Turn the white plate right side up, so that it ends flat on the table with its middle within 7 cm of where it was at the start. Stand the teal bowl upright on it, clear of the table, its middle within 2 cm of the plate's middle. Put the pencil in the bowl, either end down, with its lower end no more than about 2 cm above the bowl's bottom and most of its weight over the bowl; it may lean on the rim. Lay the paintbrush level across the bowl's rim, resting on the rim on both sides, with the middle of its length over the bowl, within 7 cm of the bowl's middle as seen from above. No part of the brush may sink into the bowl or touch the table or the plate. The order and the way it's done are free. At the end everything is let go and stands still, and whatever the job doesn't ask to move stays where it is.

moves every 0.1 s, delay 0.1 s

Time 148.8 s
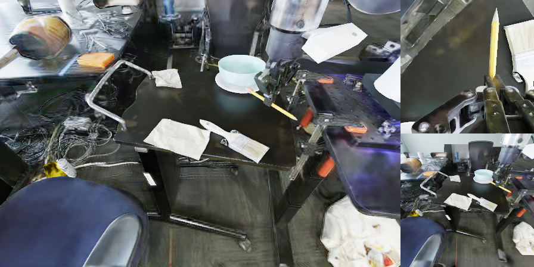C545 R542571352500600501419500441006e589407344

R496502499
R497502500
R498502500
R499502501
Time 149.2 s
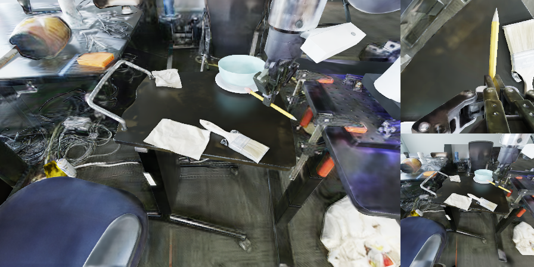C545 R541571352500600501419500441006e589407344

R499502501
R500502501
hold
hold
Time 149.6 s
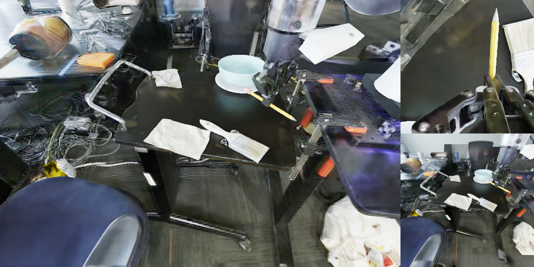C545 R541571352500600501419501441006e588407343

hold
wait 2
R500496514497500498494
R500492528495500496494
R499488541493499495494
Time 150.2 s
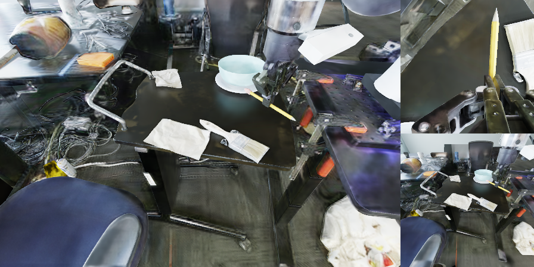C545 R542571353501600501419502442006e588407344

R498484549492498495494
R498481549490498496494
R499480545490498496494
R499482544490498496494
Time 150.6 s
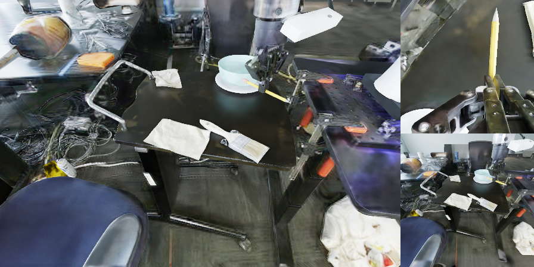C545 R542569368508600495418504443006e589406351

R499484544490497496494
R499486543490497496494
R499489545490497496494
R499493547491497496494
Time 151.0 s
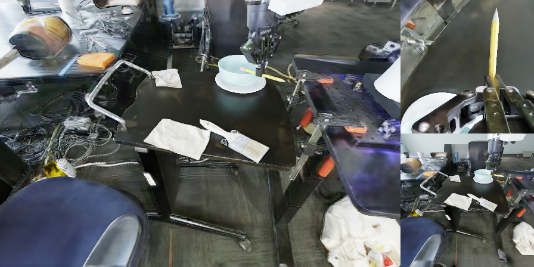C545 R542565381513598485418502443006e590406357

R499497547491497495494
R499501549492497495494
R499504550492497494494
R499505550492497494494
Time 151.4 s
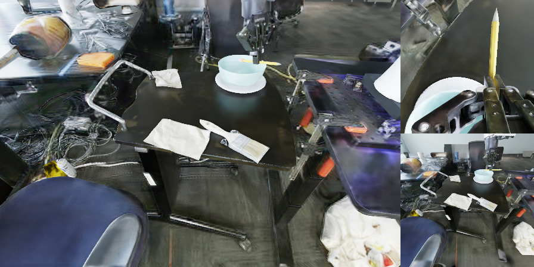C545 R542563394518596476418501443006e587408362

R499514548492496494494
R498521546491496494494
R498526540492497494494
R496532529493497496494
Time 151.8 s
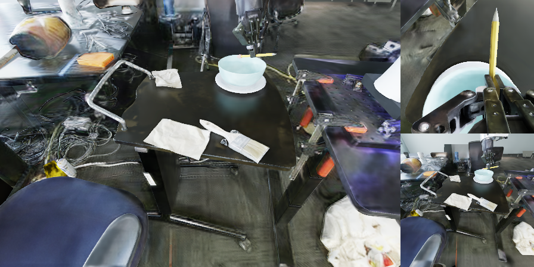C545 R543564408524592470418502442006e579414368

R494533517494497498494
R492532507495498500494
R492524501496498501494
R492519499496499502494
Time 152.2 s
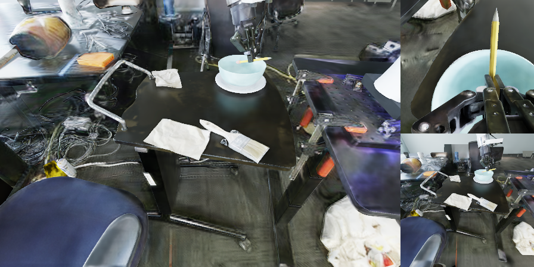C545 R544572415529590467419505441006e570422373

R492515498497499503494
R493513498497500504494
R494513498497500504494
R494514498497500504494
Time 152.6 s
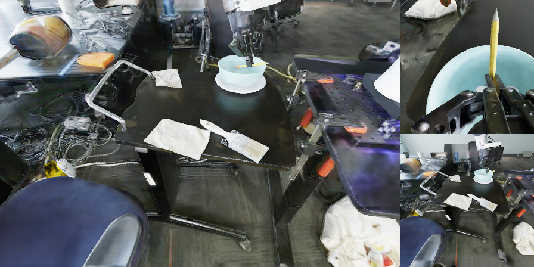C545 R543576415530589467420505441006e567425374

R494515499498499504494
R494514499498499504494
R494512499498499504494
R493510499499499504494
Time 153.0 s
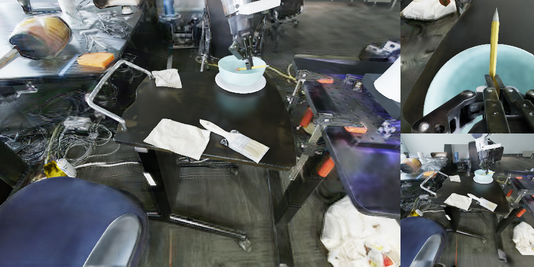C545 R543578414530589466420505441006e566427374

R493508499499500504494
R493506499499500505494
R494506499499500505494
R494506499499500505494
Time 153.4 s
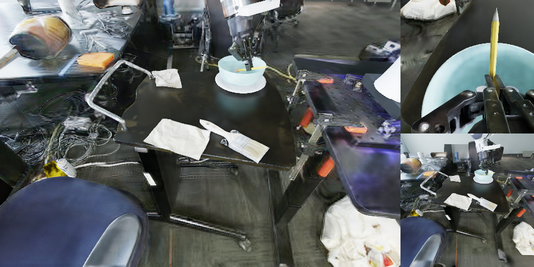C545 R543579414530589466420504441006e565428375

R496505500499499504494
R498504500
R499502500
hold
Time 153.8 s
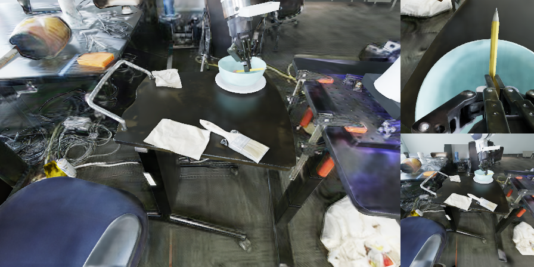C545 R542580414527589465420501440006e565428376

hold
hold
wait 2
R501499500500500500518
R501499500500500500518
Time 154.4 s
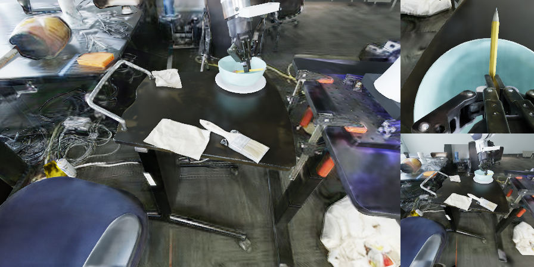C545 R541581414527590465420500440006e565428376

R501499500500500499517
R501499500500500500507
hold
hold
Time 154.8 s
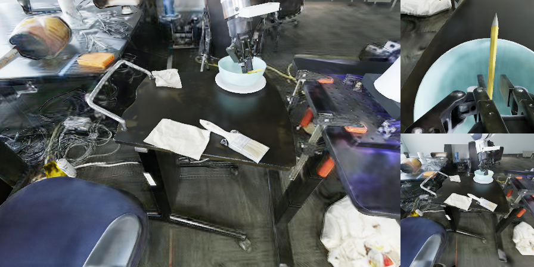C545 R541581414527590465420500440024e565428376

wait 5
R497481504
R494463507
R488456496502499501510
R484453482503498502510
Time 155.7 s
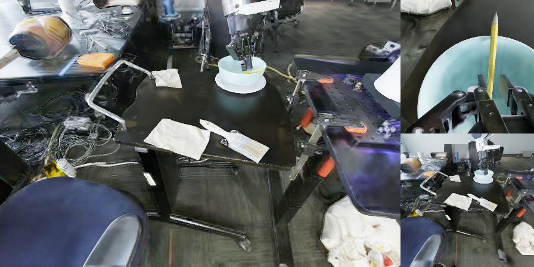C545 R540578416526590466420500440024e566426375

R484464464504497502508
R487477451505497502500
R490487448507496502500
R495494461506498502500
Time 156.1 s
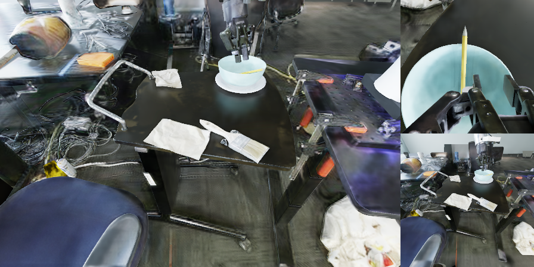C545 R534569408523592469422498437033e572419369

R495495462506498502500
R493495462507498503500
R489495458507498505500
R491494465506499504500
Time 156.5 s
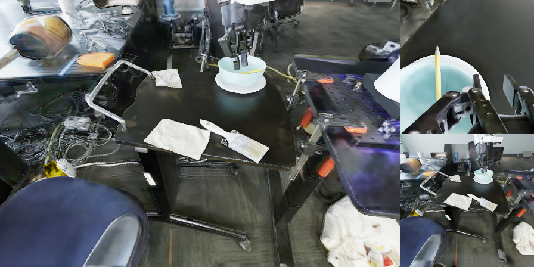C545 R531569397521595475425499434033e574416363

R490496462506499504500
R488499461506499505500
R486502457507498506500
R490501465505500504500
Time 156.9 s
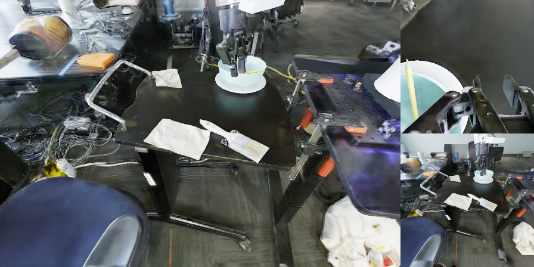C545 R527569386517597481428499430033e576414358

R490505464505500504500
R488509464505500505500
R486513460506499506500
R489511467505500505500
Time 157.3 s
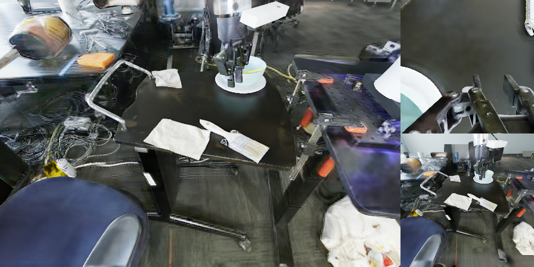C545 R524572375513598487431499428033e576414354

R489516467505499504500
R488521467505499504500
R486524466506499504500
R489523470505500503500
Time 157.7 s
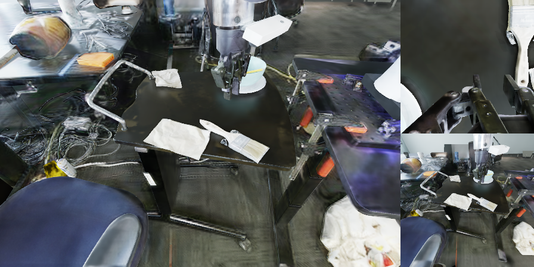C545 R521575365508599492434499425033e575415349

R489522472505500503500
R489519476504500503500
R488517479504501503500
R488515481503501503500
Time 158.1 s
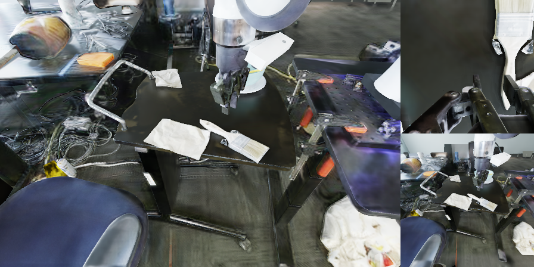C545 R519580357504600497436500423033e571418344

R489514483502501502500
R490512485
R490511487502502501500
R490511487
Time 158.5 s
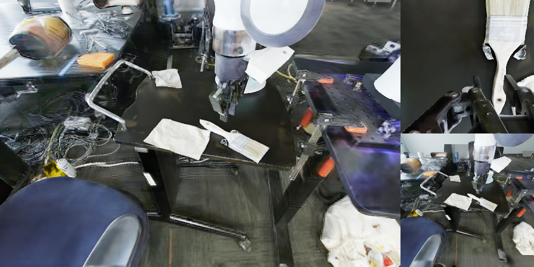C545 R518583354502600499437500422033e569420342

R491511487502502501500
R491511487
R492510489501502501500
R493508492
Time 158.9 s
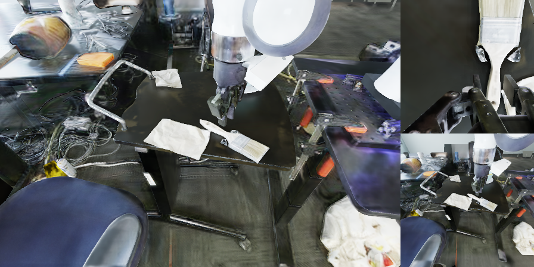C545 R516584351501600500438501422033e568422340

R494506494
R495505494
R495505494
R495505494
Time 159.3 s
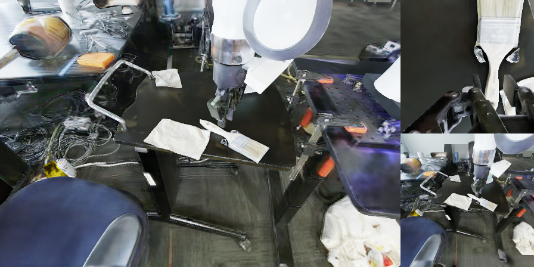C545 R516585351501600501437501422033e568422339

R495505495
R497504496
R498503498
hold
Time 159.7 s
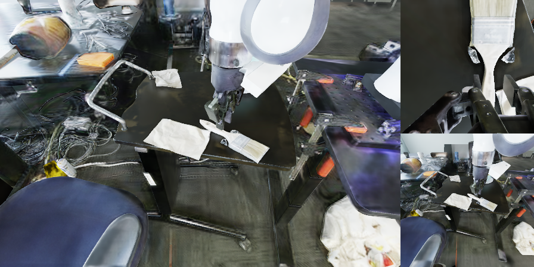C545 R515586349501600501436501423033e567423338

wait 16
R501501501
R500504501
R500507501
R500510501
R500513500
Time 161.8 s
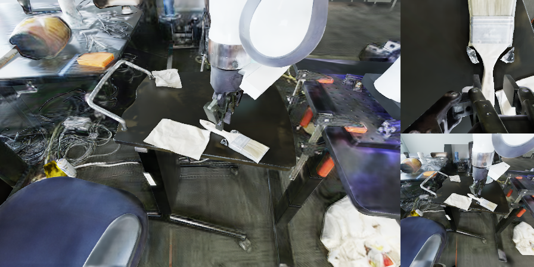C545 R514586349501600501436501423033e566424338

R500516500
R500518500
R499519500
R497517500
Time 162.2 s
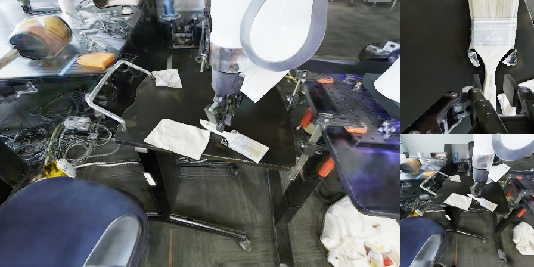C545 R515588349501600501435501424033e565425339

R496516500
R496516501
R496515500
R497515500
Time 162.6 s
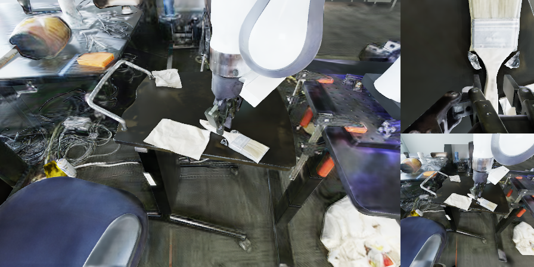C545 R515591349501600501435501424033e563427339

R497515500
R497515500
R497515500
R497515500
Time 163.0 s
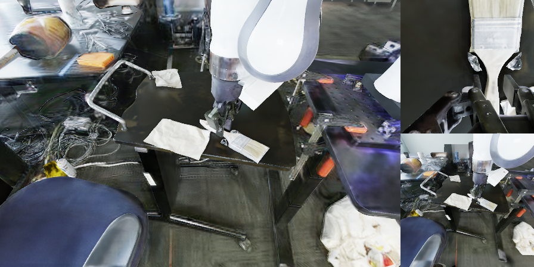C545 R515592349501600501435501424033e562428339

R497515500
R497515500
R497515500
R498515500
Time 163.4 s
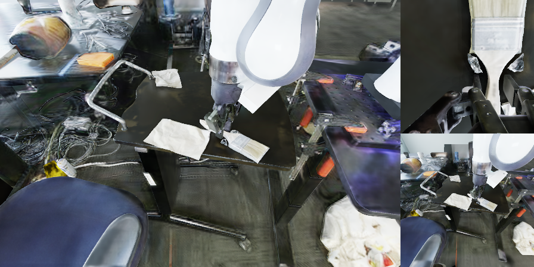C545 R515594349501600501435501424033e561430340

R498515500
R498515500
R498517500
R500500500500500500500
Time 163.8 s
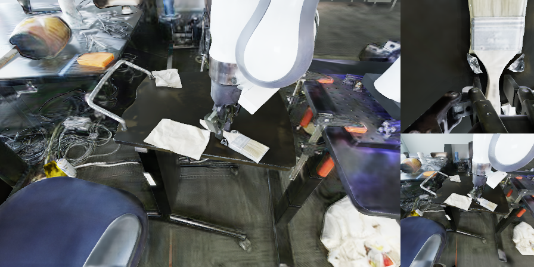C545 R515595349500600501435501424033e560430340

hold
hold
hold
hold
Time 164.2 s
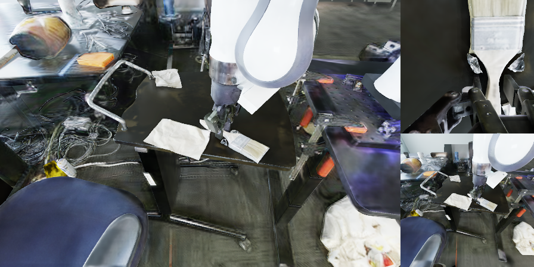C545 R515595349500600501434501425033e561430340

R500500500500499500467
R500500500500499500467
R500499500500499500469
R502499500500499500479
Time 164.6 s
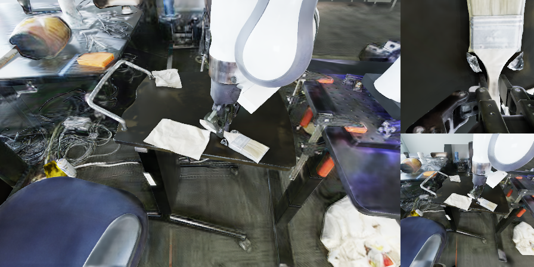C545 R514594349500600501434500425017e561430340

R502499500500499499486
R502499500500499499486
R502499500500499499486
R503499499
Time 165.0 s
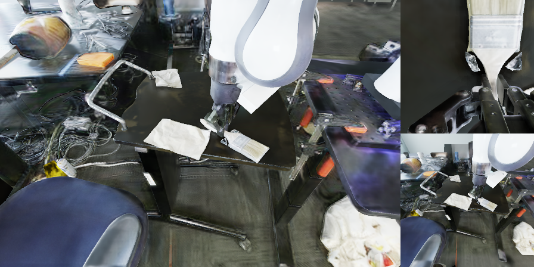C545 R514594350500600501434500425014e561430340

R503499499
R503499500
R503499500
R506494504
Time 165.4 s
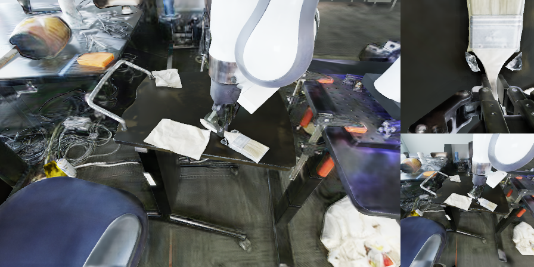C545 R514594349500600501434501425014e561430340

R509488507
R510468509
R510450508
R510432506
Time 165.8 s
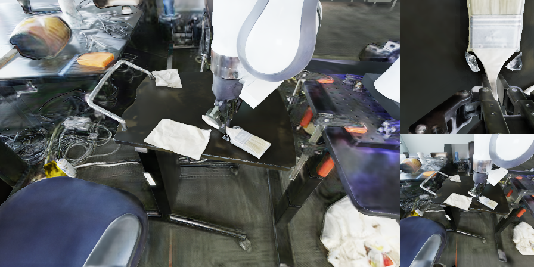C545 R516591352500600502434502425014e564426340

R510420503
R511438498
R511460495
R510482495
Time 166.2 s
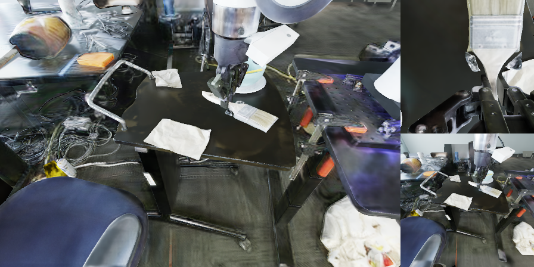C545 R516572354500600501435501424014e577414339

R506496499
R502501502
R499502502
R497501502
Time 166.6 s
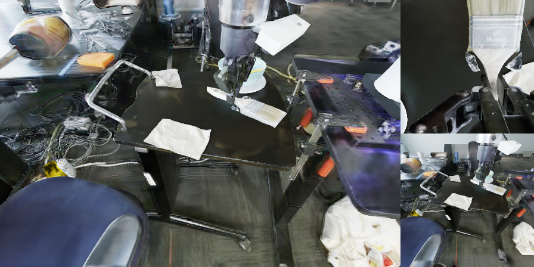C545 R519569353501600500435500424014e582411341

R497501502
R497501501
R497501501
R497501501
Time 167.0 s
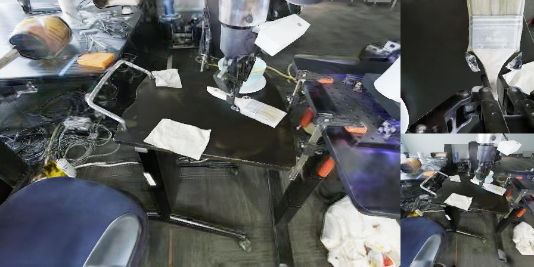C545 R519569353501600501434501425014e582411341

R497501501
R497501501
R497501501
R498501501
hold
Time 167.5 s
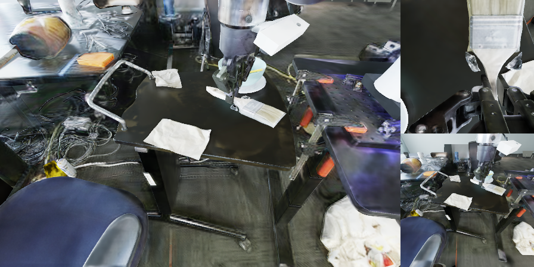C545 R519569353500600501434501425014e582411340

hold
hold
hold
hold
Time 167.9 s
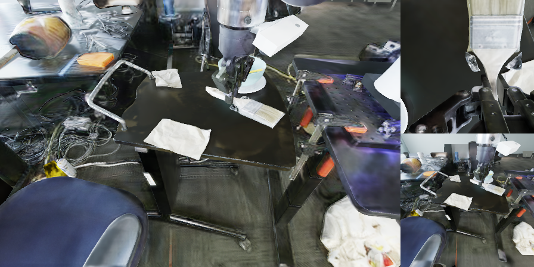C545 R518569354501600501434501425014e581411341

hold
R503497515500494501490
R506495529500489501490
R508494537500485501490
R510492543499483501490
R512491544499481501490
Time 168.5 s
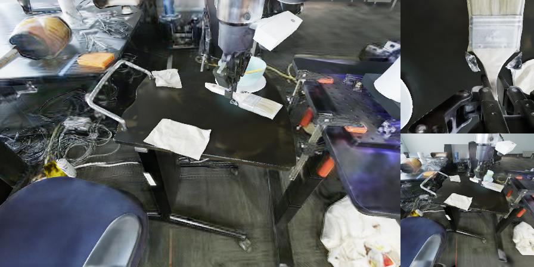C545 R519569362501600502441502420014e581411344

R513489538499481501490
R514489537499480501490
R514489536498480501490
R513490533498481501490
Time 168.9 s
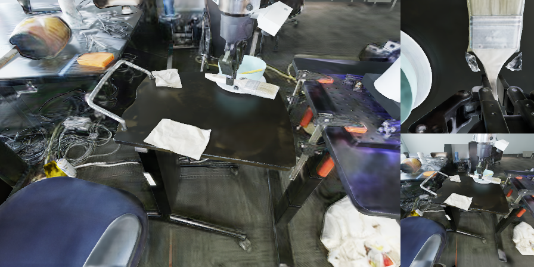C545 R521569376501600503455503411014e580411350

R514491535498480501490
R513492535498479501490
R512492532497481501490
R510493534497480501490
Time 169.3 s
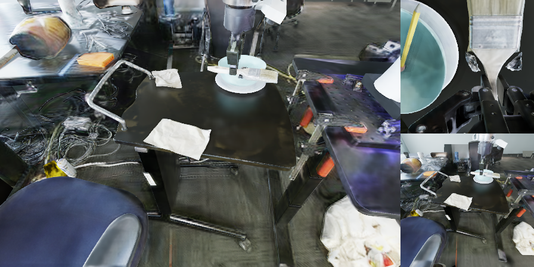C545 R525568390501600503471503404014e581411356

R508493535498480501490
R507493533498481501490
R507495534498480501490
R506498536498479501490
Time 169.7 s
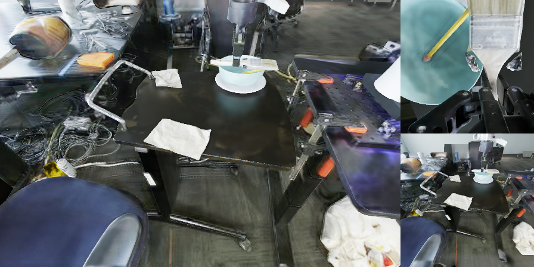C545 R528567402500600502488503401014e582411362

R505500534498480500490
R504506531498482500490
R503510525499484500490
R501513519499486500490
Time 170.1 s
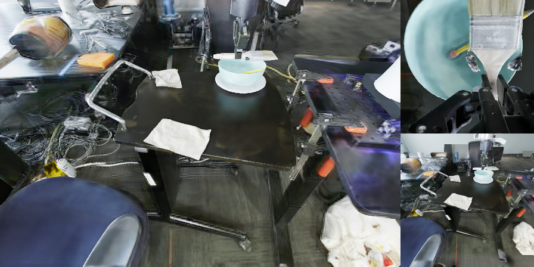C545 R531567414500600502504502400014e582411368

R500513515499488500490
R498511511499490500490
R497511506499493501490
R496511503499495501490
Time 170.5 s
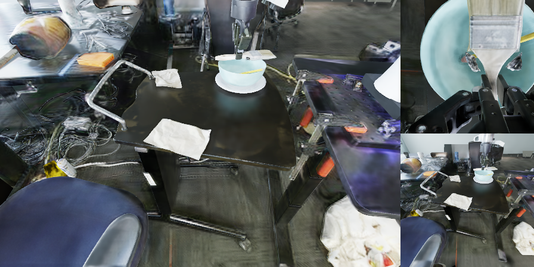C545 R532570419500600501514501401014e580414372

R496511500499496501490
R496511500500497501490
R495511500500497502490
R495511500500497502490
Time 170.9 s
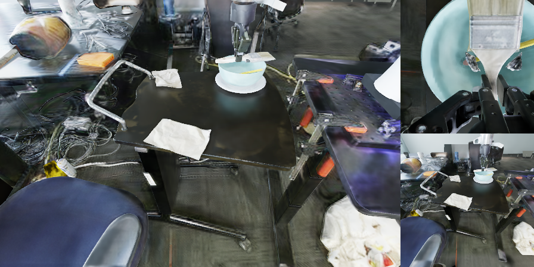C545 R532573420502600500516500401014e578415373

R495508500500498503490
R495505500500498503490
R495503500501498503490
R495501500501498503490
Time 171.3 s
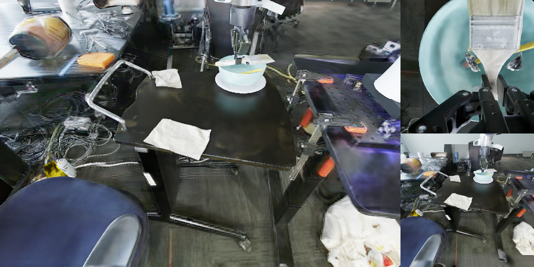C545 R532575420502600500517500401014e577417375

R495501499501498503490
R495501499
R497501498
hold
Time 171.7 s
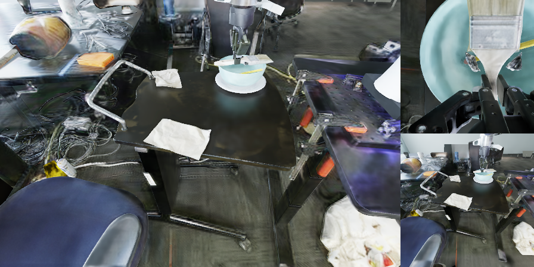C545 R531575420500600500518500402014e577417375

hold
hold
hold
hold
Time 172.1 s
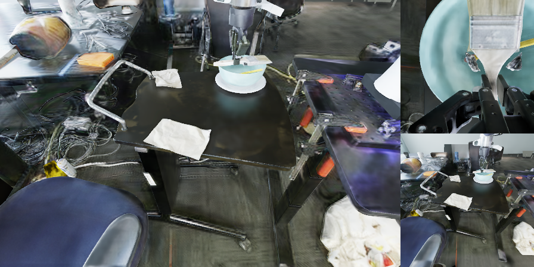C545 R531575420499600501519501402014e576417375

hold
hold
hold
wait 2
R500499500500501500526
